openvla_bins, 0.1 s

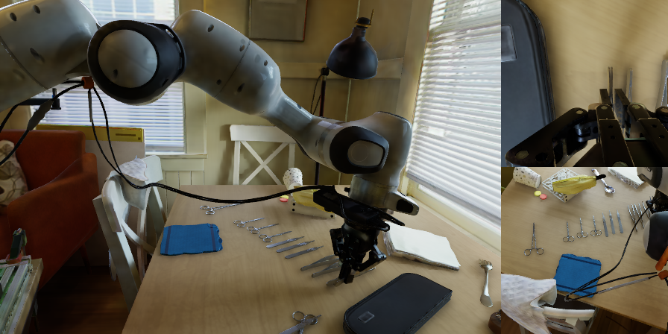R 208 234 671, -21 96 19, -52 -27 81, 7. Camera 432, 3 -96 -27

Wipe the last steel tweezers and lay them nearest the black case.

128 129 128 127 128 127 0
